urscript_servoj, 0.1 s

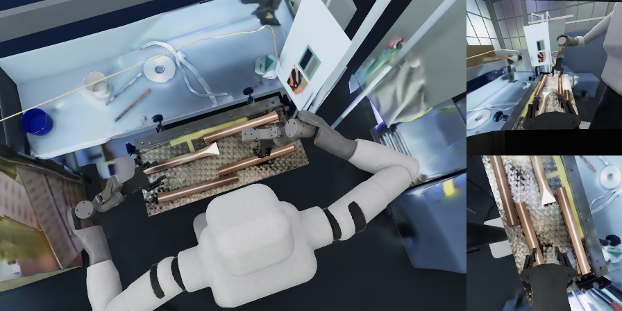R joints 32 65 -46 -124 21 53 49, 330 -139 71, 16 44 -89, 97 -23 6, 48. L joints 20 50 -14 -99 -49 -1 -78, 329 223 171, 25 -97 -5, -97 -25 2, 50. Camera 48 52 1229, 23 -8 -97, -30 -95 1
servoj([0.5584, 1.1329, -0.8112, -2.1567, 0.3674, 0.9305, 0.8491]) # right
rq_move(85) # right
servoj([0.3538, 0.8758, -0.2531, -1.7315, -0.8574, -0.0131, -1.3642]) # left
rq_move(79) # left

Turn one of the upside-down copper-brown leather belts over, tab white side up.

servoj([0.6585, 1.1139, -0.9043, -2.1432, 0.2969, 0.9129, 0.9537]) # right
rq_move(89) # right
servoj([0.3041, 0.9711, -0.1196, -1.6817, -0.9492, -0.1137, -1.3905]) # left
rq_move(80) # left
